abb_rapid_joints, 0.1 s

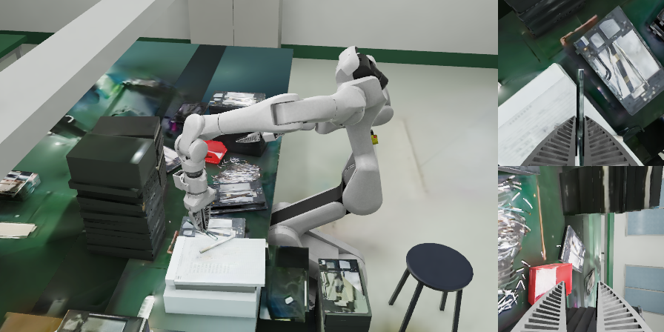R joints -115 -23 -16 -145 -89 -32 27, 452 -222 183, 94 -6 -34, 34 -2 94, 43. L joints -60 56 149 -88 -71 62 -43, 466 424 193, -4 -5 -100, -56 -83 7, 8. Camera 131 1625 1294, 12 -82 -56, -99 -14 0
T_ROB_R: MoveAbsJ [-114.8,-23.2,-15.5,-144.9,-89.0,-31.5,26.6], vmax, fine, tool0;
T_ROB_R: g_MoveTo 42.5;
T_ROB_L: MoveAbsJ [-60.1,56.0,149.1,-87.8,-71.0,62.0,-43.0], vmax, fine, tool0;
T_ROB_L: g_MoveTo 8.3;

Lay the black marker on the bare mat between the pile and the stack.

T_ROB_R: g_MoveTo 43.7;
T_ROB_L: MoveAbsJ [-56.8,51.9,146.4,-87.5,-71.7,59.8,-43.2], vmax, fine, tool0;
T_ROB_L: g_MoveTo 0.0;
